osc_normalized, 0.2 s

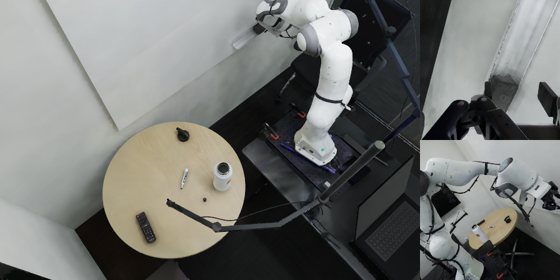R 616 -234 331, 46 -2 -89, 83 36 43, 57. Camera -226 870 1582, 35 -30 -89, -65 -76 0

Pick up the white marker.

[-0.069, 0.304, -0.017, -0.136, 0.044, 0.260, -0.31]
